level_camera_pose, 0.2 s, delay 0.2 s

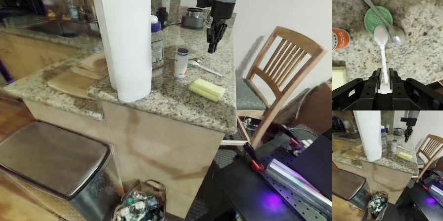R 200 221 646, 0 100 0, 63 0 78, 15. Camera 323, 4 66 75, 100 -6 0
R550555411500600500563500578015

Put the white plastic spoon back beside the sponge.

R548563412500600500559500581041
